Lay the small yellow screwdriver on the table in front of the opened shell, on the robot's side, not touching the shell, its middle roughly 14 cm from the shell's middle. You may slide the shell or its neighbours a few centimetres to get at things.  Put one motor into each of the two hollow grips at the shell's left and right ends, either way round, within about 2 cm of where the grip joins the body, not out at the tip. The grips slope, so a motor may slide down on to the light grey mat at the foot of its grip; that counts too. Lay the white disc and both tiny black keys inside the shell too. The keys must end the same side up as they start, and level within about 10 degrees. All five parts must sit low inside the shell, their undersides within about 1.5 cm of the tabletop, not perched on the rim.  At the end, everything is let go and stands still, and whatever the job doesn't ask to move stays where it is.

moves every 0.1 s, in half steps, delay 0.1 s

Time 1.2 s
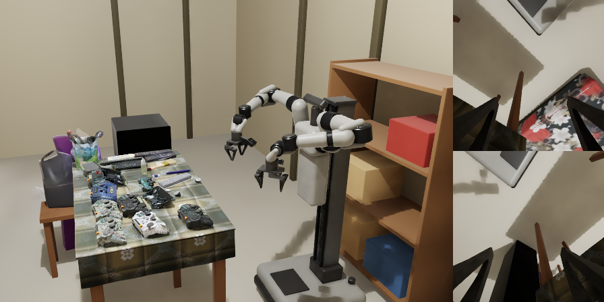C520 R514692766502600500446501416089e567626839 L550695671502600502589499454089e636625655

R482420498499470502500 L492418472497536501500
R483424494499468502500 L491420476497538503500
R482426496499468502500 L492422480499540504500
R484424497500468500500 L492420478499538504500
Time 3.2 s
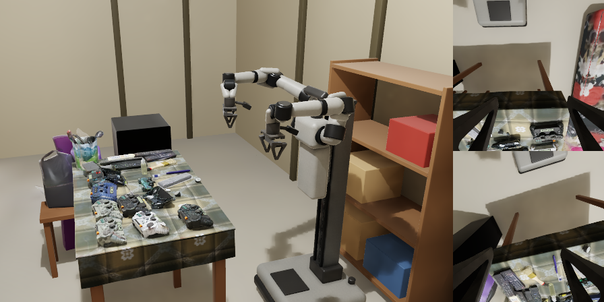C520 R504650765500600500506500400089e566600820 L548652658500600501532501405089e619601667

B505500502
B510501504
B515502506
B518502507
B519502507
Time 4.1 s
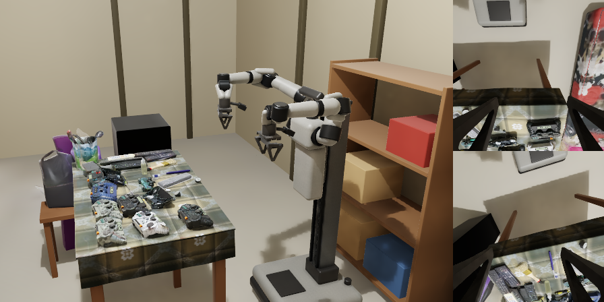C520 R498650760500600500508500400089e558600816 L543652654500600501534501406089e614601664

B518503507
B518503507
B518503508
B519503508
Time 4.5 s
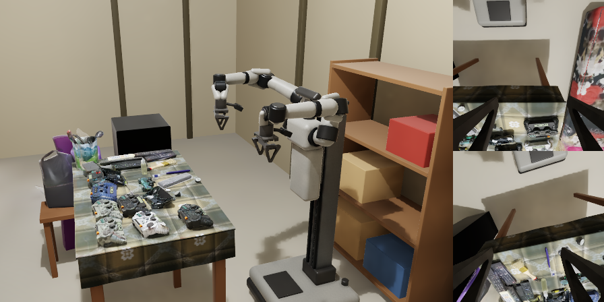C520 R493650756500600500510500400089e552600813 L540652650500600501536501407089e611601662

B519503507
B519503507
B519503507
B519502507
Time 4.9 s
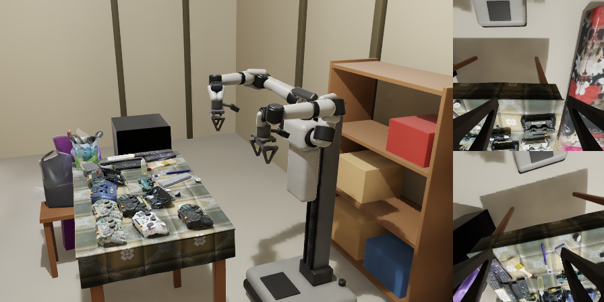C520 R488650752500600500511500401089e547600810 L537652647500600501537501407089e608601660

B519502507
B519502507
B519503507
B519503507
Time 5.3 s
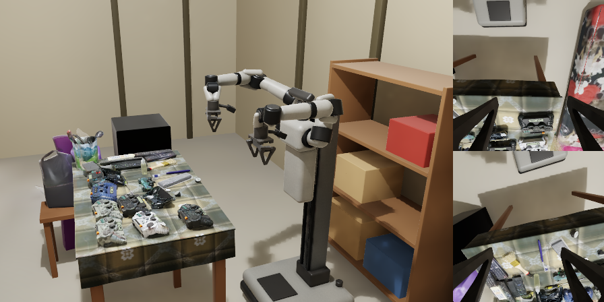C520 R484650749500600500513500401089e542600807 L535652644500600501538501408089e605601658

B519503507
B519503507
B519503507
B519503507
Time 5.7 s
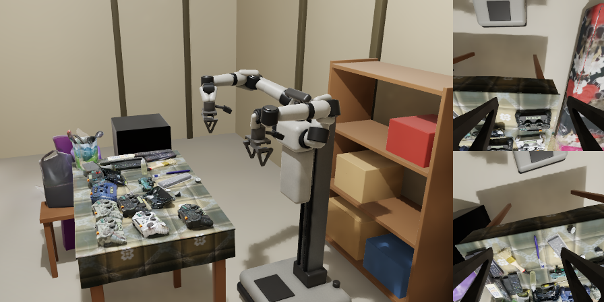C520 R479650744500600500514500401089e536600804 L532652640500600501540501408089e602601655

B519503508
B518503508
B518503507
B518503507
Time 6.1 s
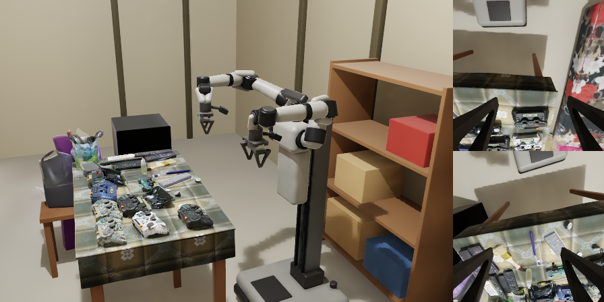C520 R475650739500600500516500401089e531600800 L529652637500600501541501409089e599601653

B519503507
B519503507
B519503507
B519502507
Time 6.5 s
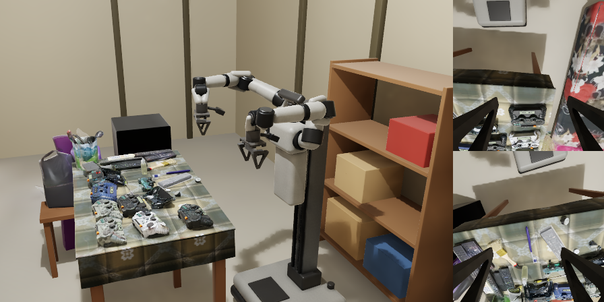C520 R471650735500600500517500402089e525600797 L526652633500600501543501410089e596601651

B519502507
B519502507
B519503507
B519503507
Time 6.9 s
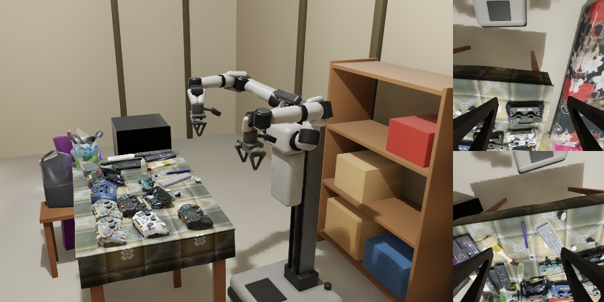C520 R466650731500600500519500402089e520600793 L523652630500600501544501410089e592601648

B519503507
B519503507
B519503508
B519503508
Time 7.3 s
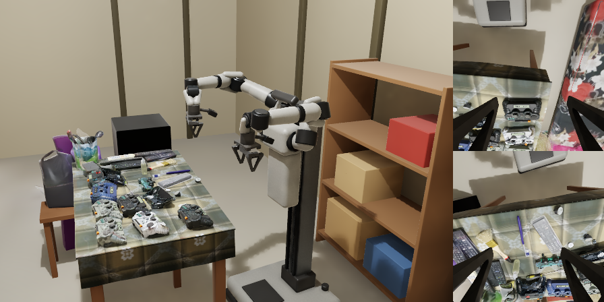C520 R462650727500600500520500402089e515600790 L521652627500600501545501411089e590601646

B519503507
B519503507
B519502507
B519502507
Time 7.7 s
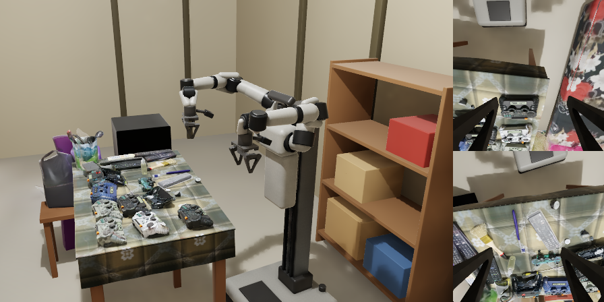C520 R458650722500600500522500402089e510600786 L518652623500600501547501412089e587601643

B519502507
B519503507
B519503507
B519503507
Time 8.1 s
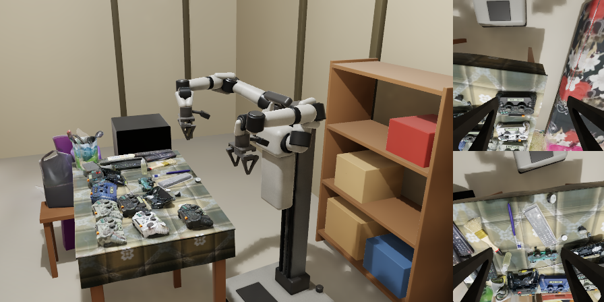C520 R454650718500600500523500403089e505600783 L516652620500600501548501412089e584601641

B519503507
B519503507
B519503507
B519503507
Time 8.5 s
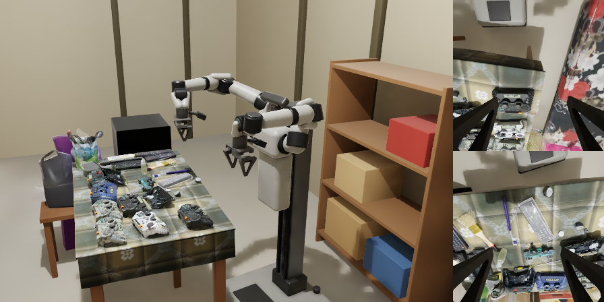C520 R450650713500600500525500403089e500600778 L513652616500600501550501413089e581601638

B519502508
B519502508
B519502507
B519503507
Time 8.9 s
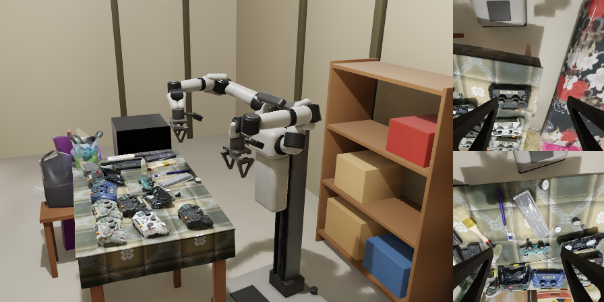C520 R446650708500600500527500404089e495600775 L511652612500600501551501414089e578601635

B519503507
B519503507
B519503507
B519503507
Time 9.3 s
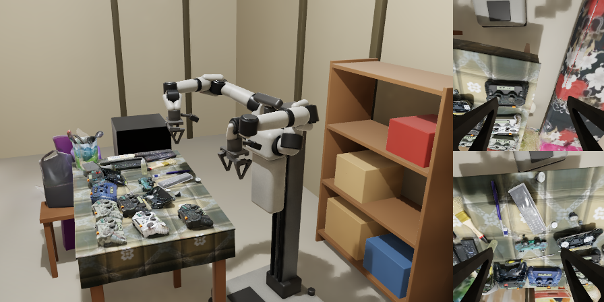C520 R442650704500600500528500404089e490600771 L508652609500600501552501415089e576601633

B519503507
B518502507
B518502507
B519502507
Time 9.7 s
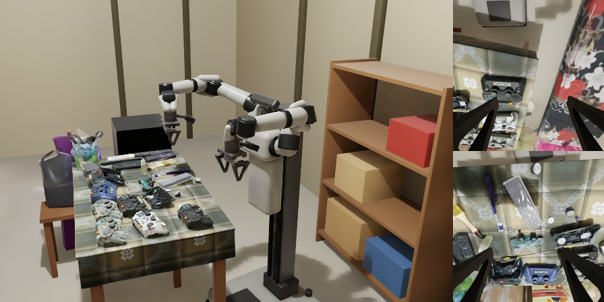C520 R438650699500600500529500404089e485600766 L506652605500600501554501416089e573601630

B519503507
B519503507
B514502505
B509502503
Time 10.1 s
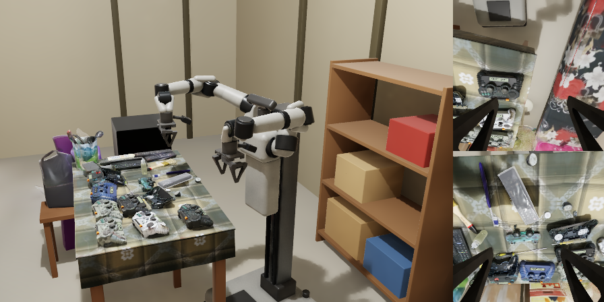C520 R435650694500600500531500405089e481600763 L503652601500600501555501416089e570601628

hold
hold
hold
hold
R489512483500516500460
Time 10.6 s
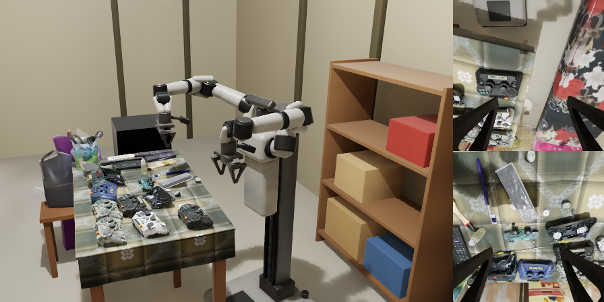C520 R434650693500600500531500405089e479600761 L503652600500600501555501417089e569601626

R477526469500532500460
R473534461502538501460
R472532458502538501469
R471532460500538500484
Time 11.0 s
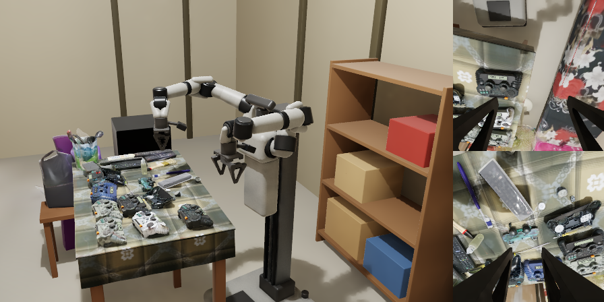C520 R429654686500600500509500400032e478600758 L503652600500600501555501417089e569601626

R471534460500536500500e493494460
R472536463502536501500e494494458
R475532458502538501500
R477526451499536502500
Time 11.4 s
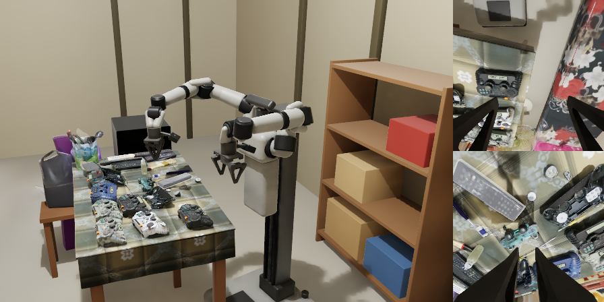C520 R423663680501600501481501402021e475600750 L503652600500600501555501417089e569601626

R475530455499536502500
R476534456500538500500
R477538459501538498500
R477538459499538497500
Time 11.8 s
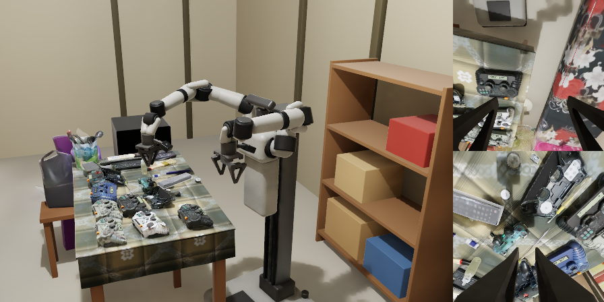C520 R418667672499600500458499409021e473601743 L503652600500600501555501417089e569601626

R477538459498538499500
R479538460500538500500
R480538461501536498500
R487540468501532498500
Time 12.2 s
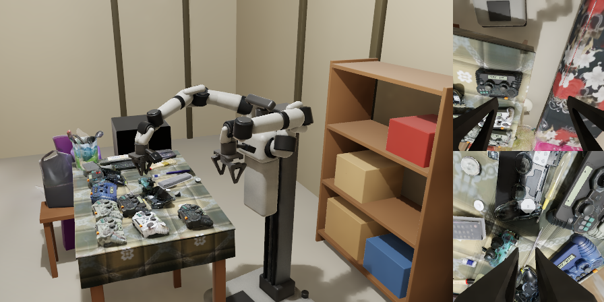C520 R411676664500600500431500428021e469605733 L503652600500600501555501417089e569601626

R491534473498528499500
R497528479498524499500
R497522486498520499500
R499518490500514500500
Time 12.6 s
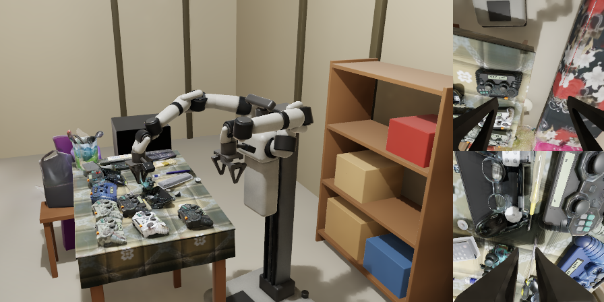C520 R409683660500600500418500443021e467609726 L503652600500600501555501417089e569601626

R500516493500512500500
R502512494498510499500
R502510494498508499500
R499510494499508502500
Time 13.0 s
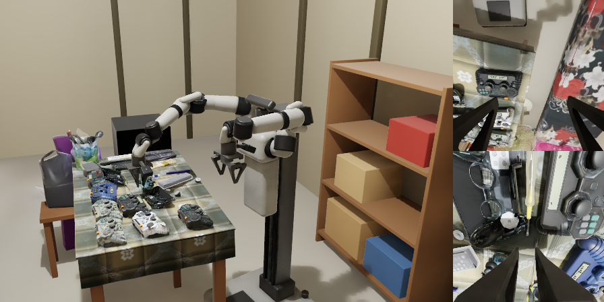C520 R409686660500600500414500449021e467611724 L503652600500600501555501417089e569601626

R500510493500508500500
R502510494498508499500
R503506495498506499500
R502500497
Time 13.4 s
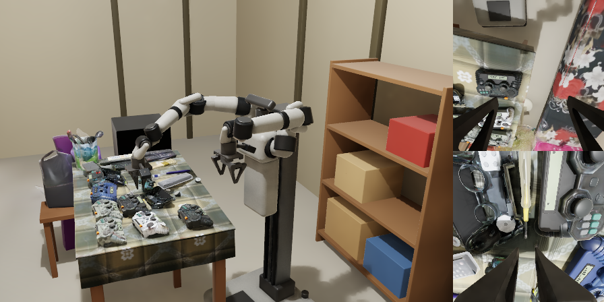C520 R408688659500600500411500454021e466612723 L503652600500600501555501417089e569601626

R503498495
R503498495
R503498495
R502498497
hold
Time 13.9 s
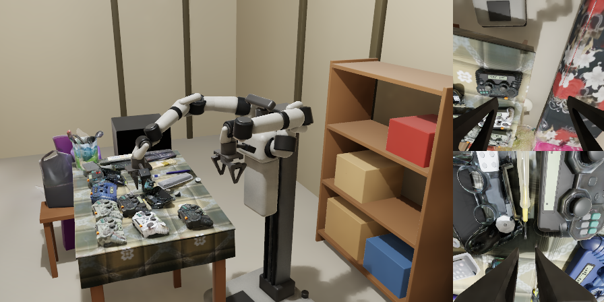C520 R408688659500600500411500455021e466612723 L503652600500600501555501417089e569601626

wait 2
R499500502493500493494
R497502505484498487494
R493502514483498486500
R490502520488502490500
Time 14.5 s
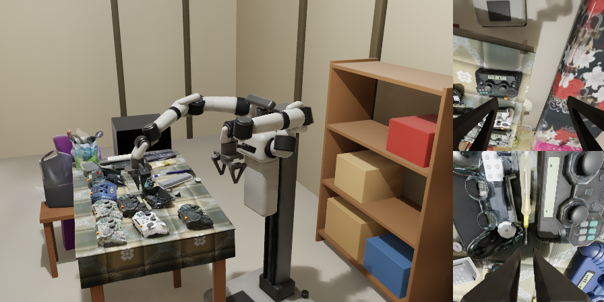C520 R409689658505600493411502454016e465613725 L503652600500600501555501417089e569601626

R495502511486500488500
R498500506483496486500
R496502509481496485500
R493502514486500488500
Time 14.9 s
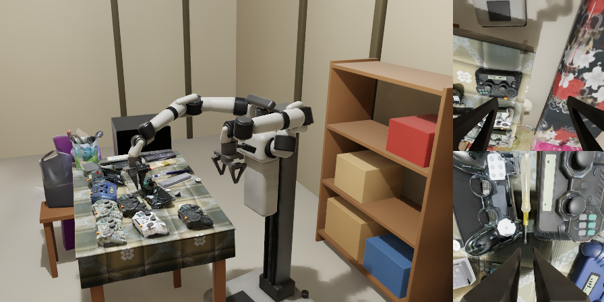C520 R408689659513598483412503453016e463614729 L503652600500600501555501417089e569601626

R496504514484500485500
R499504509479498481500
R494504513482500483500
R493510514494500491500
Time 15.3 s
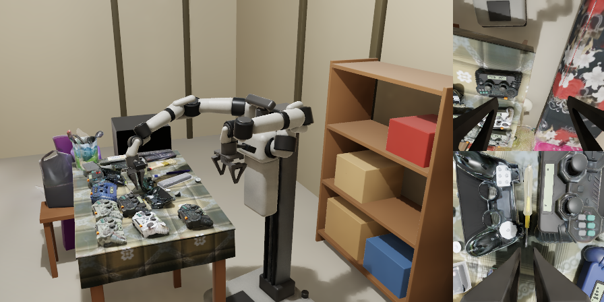C520 R408690660524592469413506451016e460618734 L503652599500600501555501417089e569601626

R499508504
R503508499
R504508498
R504510501498498499500
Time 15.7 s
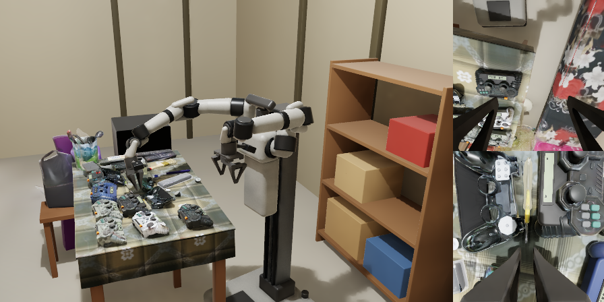C520 R407691661527591467413508451016e459620736 L503652600500600501555501417089e569601626

R503510499
R504510498
R505510496
R505510496
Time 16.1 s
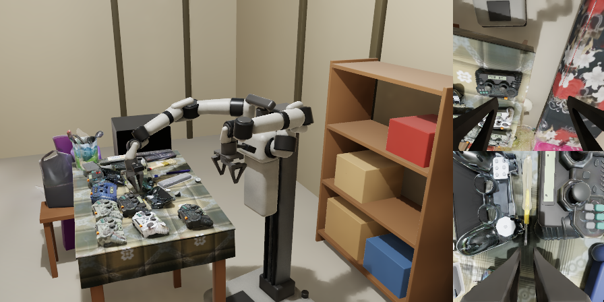C520 R407693661527590466413508452016e459621736 L503652600500600501555501417089e569601626

R507512497
R507508497
R507508497
R505508496
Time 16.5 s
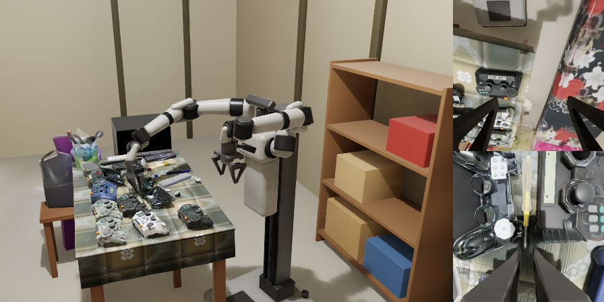C520 R407695660527590466413507452016e458621735 L503652600500600501555501417089e569601626

R508510495
R508512495
R507510497
R507510497
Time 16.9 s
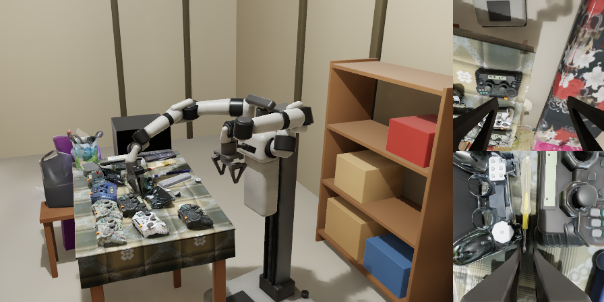C520 R408696659526590466413507451016e458622735 L503652600500600501555501417089e569601626

R507512497
R506510499
R506510499
R506512499
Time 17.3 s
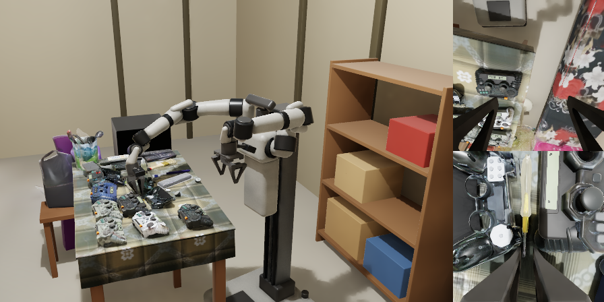C520 R408698658527590465413507451016e458623735 L503652600500600501555501417089e569601626

R504510501
R506512502
R506512499
R506510499
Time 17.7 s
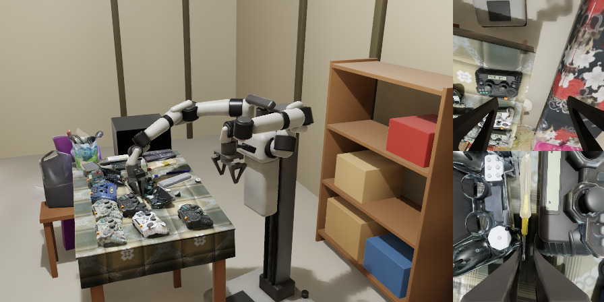C520 R409699658526590465413507451016e458623734 L503652600500600501555501417089e569601626

R506510499
R506512499
R506512499
R500500500500500500500
hold
